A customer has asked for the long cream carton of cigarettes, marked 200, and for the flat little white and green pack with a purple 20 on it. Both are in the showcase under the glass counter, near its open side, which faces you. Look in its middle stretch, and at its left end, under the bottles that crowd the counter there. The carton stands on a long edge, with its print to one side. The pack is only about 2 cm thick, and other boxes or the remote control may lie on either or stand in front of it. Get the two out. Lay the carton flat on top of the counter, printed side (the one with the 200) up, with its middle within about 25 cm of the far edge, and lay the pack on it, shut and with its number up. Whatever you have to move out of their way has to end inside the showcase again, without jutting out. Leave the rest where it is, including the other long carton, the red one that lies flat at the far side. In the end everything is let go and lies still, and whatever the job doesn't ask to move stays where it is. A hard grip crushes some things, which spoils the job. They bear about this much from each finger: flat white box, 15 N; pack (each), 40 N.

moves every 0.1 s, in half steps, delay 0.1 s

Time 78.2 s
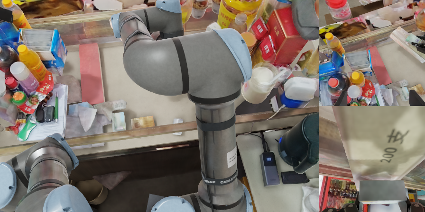C566 R477758445448557564422501437054 L398661385511588546598498480087

R500522498
R500520498
R500520500
R500516500
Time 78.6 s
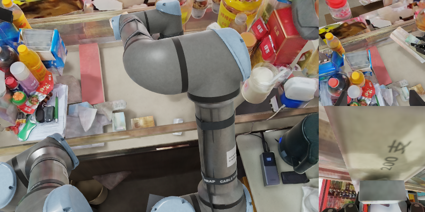C566 R477760445448557564422501437054 L398661385511588546598498480087

R500512500500500500522
R500508500500500500522
R500504500500500500522
R500502500500500500522
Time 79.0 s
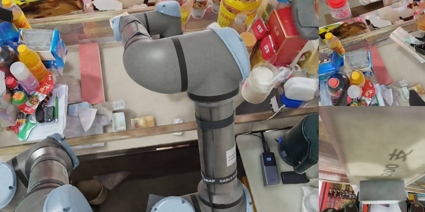C566 R477761445448557564422501437055 L398661385511588546598498480087

R500502500500500500520
hold
hold
hold
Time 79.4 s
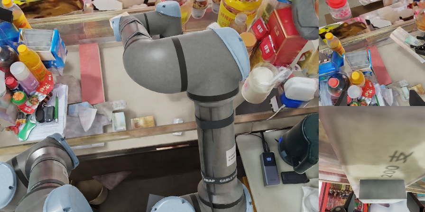C566 R477762445448557564422501437075 L398661385511588546598498480087

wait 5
R502490498
R505482495
R507474492
R508466490
R507472492
R503478495
R502486498
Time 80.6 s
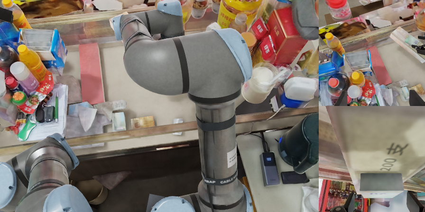C566 R478759444449557564422501437075 L398661385511588546598498480087

R500490500
R500494500
R500494500
R500496500
